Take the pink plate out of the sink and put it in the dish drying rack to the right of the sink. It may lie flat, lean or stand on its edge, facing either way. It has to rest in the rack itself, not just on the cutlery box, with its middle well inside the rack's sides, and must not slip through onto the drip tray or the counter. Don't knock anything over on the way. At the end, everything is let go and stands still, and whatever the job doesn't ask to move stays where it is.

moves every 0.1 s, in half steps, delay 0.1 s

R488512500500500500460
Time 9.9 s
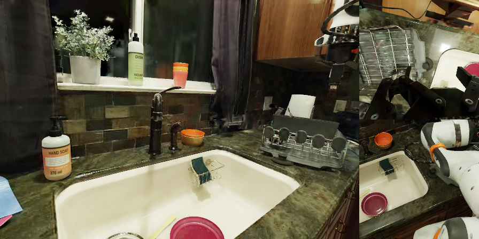C511 R636503407507599508435510425088e664424287

R476526497500500500460
R448554495500502502460
R424576494500502502460
R400600491497506505466
R386614490492508507476
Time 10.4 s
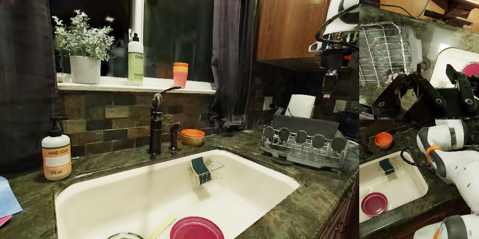C511 R630510406507600507435510425049e663423290

R379622491492510511486
R379626493490510510500
R379626493490512510500
R381626493490512510500
R378626495490512510500
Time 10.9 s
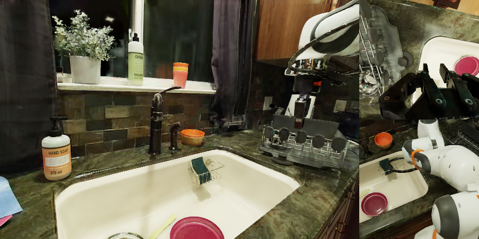C511 R608532403502600501432502427030e656420303

R378626495490512510500
R378628497490512510500
R378628499490512510500
R377626503488512508500
R374626504488512508500
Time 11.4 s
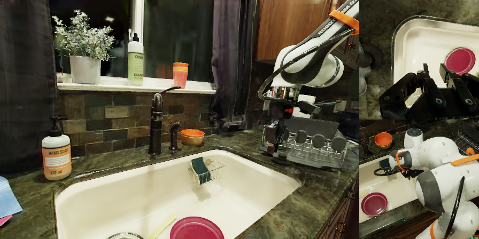C511 R586555400495600494428492431030e640420322

R372628506490510508500
R372630508490510510500
R376634507490508510500
R378638505490508510500
R387644505490506510500
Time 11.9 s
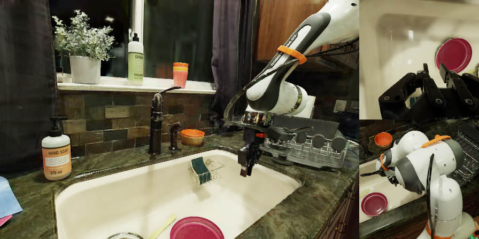C511 R565577397489599487424483438030e620429339

R391648504492506511500
R407644503494504509500
R422640502494504509500
R444614505496504507500
R460590508499502506500
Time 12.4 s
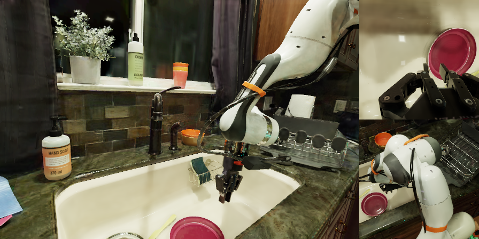C511 R549602394485597482422477441030e604446353

R475554513
R483524515
R487504514501500506500
R489496512501500506500
R490494508
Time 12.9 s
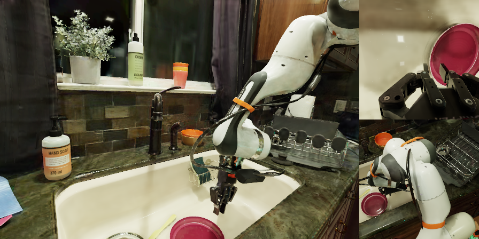C511 R546612394485597482422477442030e600454359

R492496507
R495498505
R497498504
hold
hold
